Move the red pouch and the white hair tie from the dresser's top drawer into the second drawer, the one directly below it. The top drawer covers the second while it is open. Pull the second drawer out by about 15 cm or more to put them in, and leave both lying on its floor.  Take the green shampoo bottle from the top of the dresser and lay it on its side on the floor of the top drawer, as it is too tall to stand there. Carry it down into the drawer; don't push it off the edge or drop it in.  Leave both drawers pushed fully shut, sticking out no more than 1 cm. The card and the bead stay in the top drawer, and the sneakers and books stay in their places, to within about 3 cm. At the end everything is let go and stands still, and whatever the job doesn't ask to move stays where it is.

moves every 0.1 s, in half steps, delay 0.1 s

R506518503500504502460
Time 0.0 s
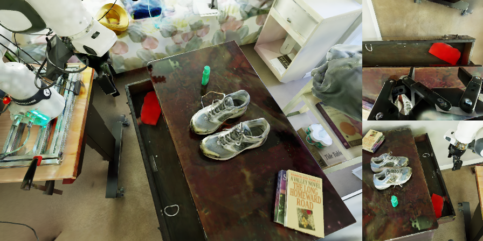C563 R448631346514599497471507596089e326526356

R509536505502510502460
R522578513503522505462
R534614519503532506473
R543648526505540511483
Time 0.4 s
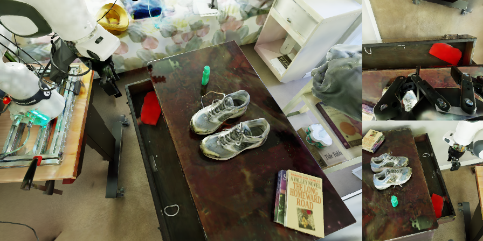C563 R449638347513599497478506597055e334524356

R548670529506544513494
R553680528506546513500
R557682526506548515500
R559676524506548515500
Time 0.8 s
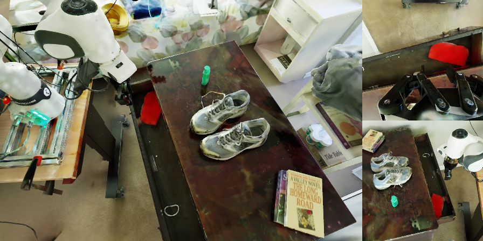C563 R453658350508600498496503600049e355522357

R561672525506548513500
R554664522505536509500
R544658516503524506500
R533648511502514502500
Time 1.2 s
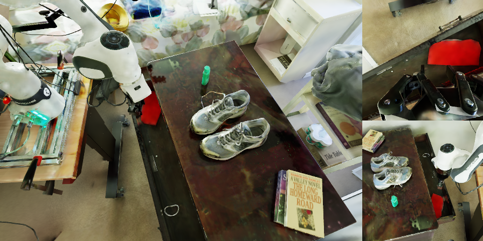C563 R459685353501600500517500599049e387529359

R525638508502508500500
R520610503
R516586500
R516552498
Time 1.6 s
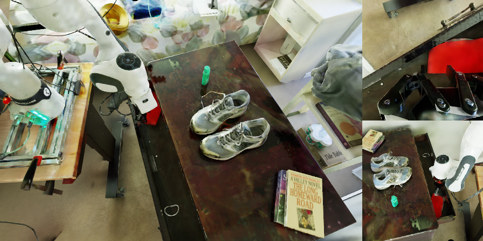C563 R460701355499600500519501598049e402538359

R514524498
R514506498
R512498500
R508496499
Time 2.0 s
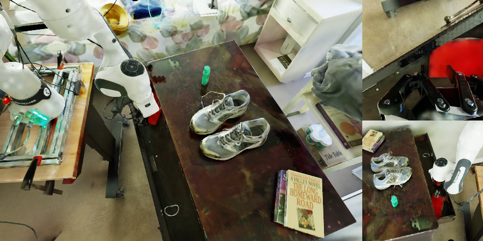C563 R461706354499600500520501598049e408542359

R506498499
R504498499
hold
hold
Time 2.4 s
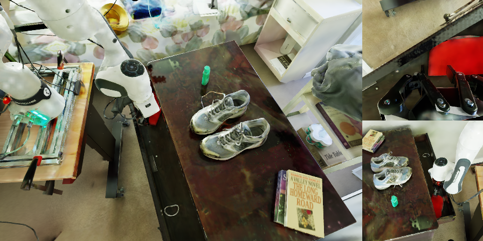C563 R462706354500600500521500598049e408542359

hold
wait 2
R500512500
R500522500
R502536500
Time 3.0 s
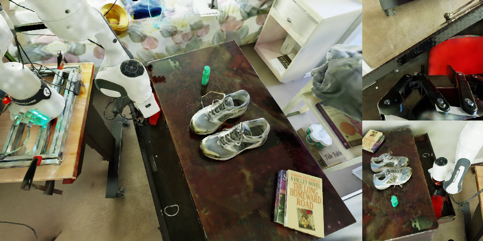C563 R462706354501600501520499598049e408543358

R502546498498500502500
R504550499
R506550499
R506536499
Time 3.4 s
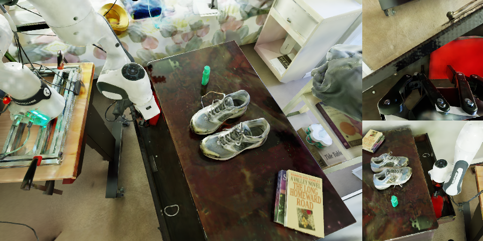C563 R462712354500600500520500598049e411546358

R504524501
R504514501
R504508501
R502508500500500500460
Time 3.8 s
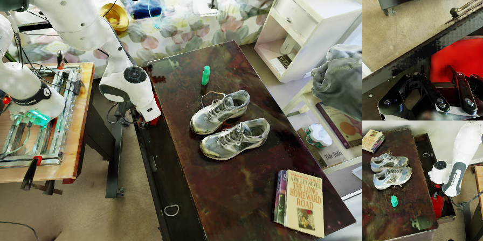C563 R462714354500600500520500598049e414548358

R502508500500500500460
R500508500500500502460
R497510494498500502464
R491512495497500504475
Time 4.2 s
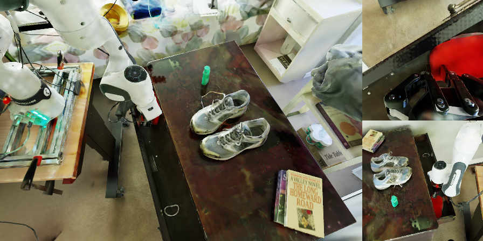C563 R464713354501600500520500598015e413548358

R490514501499500504485
R490514503499498504491
R490512503499498504491
R490512503499498504491
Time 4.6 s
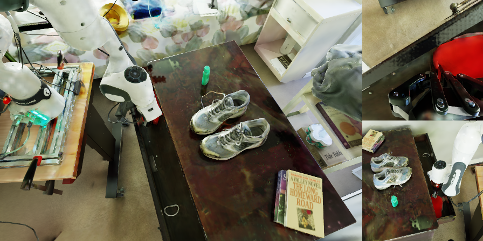C563 R464713354501600500520500598009e413548358

R490512503
R490512503
R490512503
R490510503
R490510503
R490510503
R490510503
R490510503
R490510503
R490510503
R490510503
R490510503
R490510503
R490510503
R490510503
R490510503
R490510503
R489488507
R488464510
R486426516
R483388522
R480350529498496502491
R473324537498494502491
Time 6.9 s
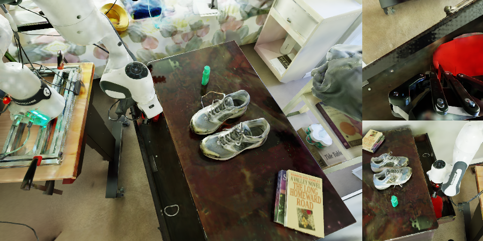C563 R465706356500600500518500598009e407542360

R462298555498486500491
R452282568500478500491
R445272575498474500491
R441270575498472500491
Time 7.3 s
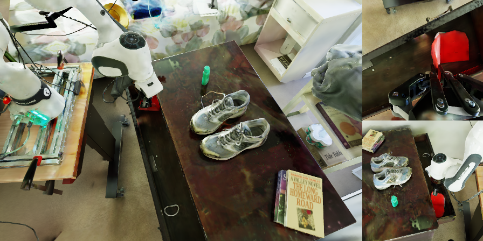C563 R464681367499600501506499600009e387530362

R441272573498472500491
R442278571496472497491
R445284573496470497491
R453290574496466497491
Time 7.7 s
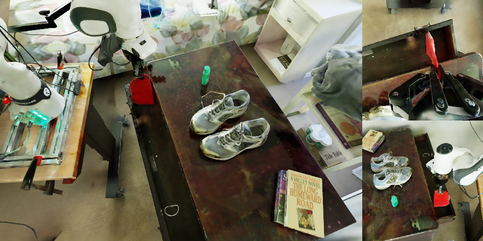C563 R459650381499600502491498600009e361522361

R481322592496472497491
R507356608496478499491
R537410628496488499491
R561452644
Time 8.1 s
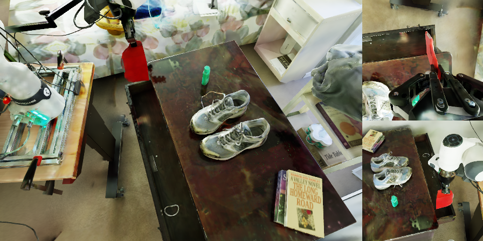C563 R458626397502600501477499597009e351521360

R578482652495502505491
R587496658495506507491
R599514629497508508491
R607526598495508505491
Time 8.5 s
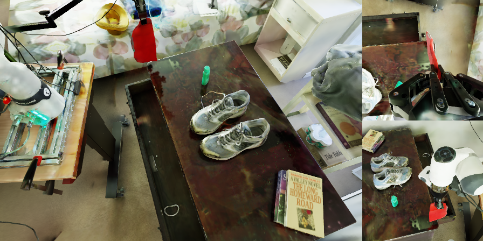C563 R468625421502600502475499597009e364523366

R601544516495508505491
R590556450494506503491
R577564400492506501491
R570566377492504497491
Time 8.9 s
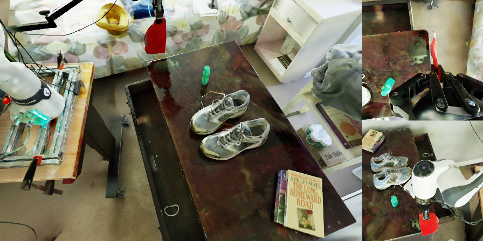C563 R480635423497600502477497597009e380527371

R561574369495502495491
R553584368495500495491
R542594373495500495491
R538600376495498495491
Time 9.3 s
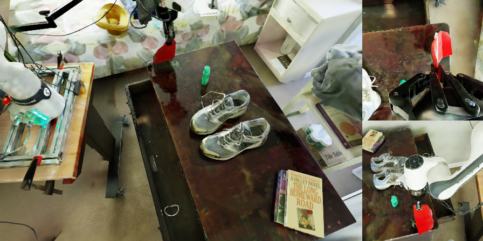C563 R489648406497600502478498598009e388530370

R532602385495498495491
R531602393495498495491
R528594401497498495491
R527586405497498495491
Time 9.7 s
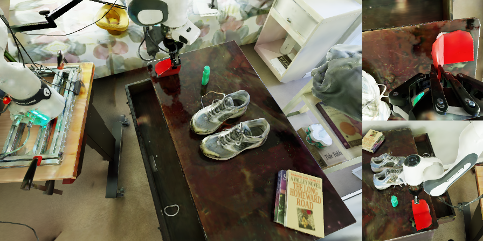C563 R493663393498600501478498598009e396534369

R527564411
R526544417
R530524419
R533512420
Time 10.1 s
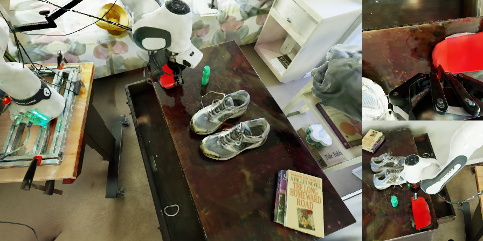C563 R496677379498600501478499597009e403539366

R533504426
R532502434
R525498453
R518492472
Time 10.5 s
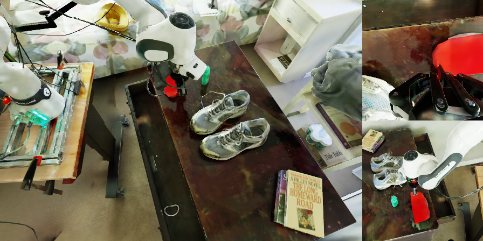C563 R499679370498600500478499597009e406541364

R512488484498500498540
R510486489498500498540
R508486489498500498539
R507486491498500498529
